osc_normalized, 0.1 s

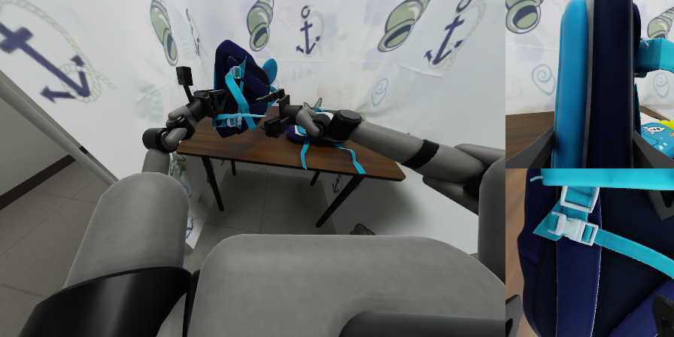R 533 34 204, 53 82 -22, 11 19 98, 89. L 573 170 257, 77 -60 21, -63 -76 16, 43. Base. Camera 62 62 426, 69 0 -72, 1 -100 0

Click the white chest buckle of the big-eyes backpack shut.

[0.000, 0.000, 0.000, 0.000, 0.000, 0.000, -0.99, 0.000, 0.000, 0.000, 0.000, 0.000, 0.000, 1.00, -0.023, -0.014, 0.016]
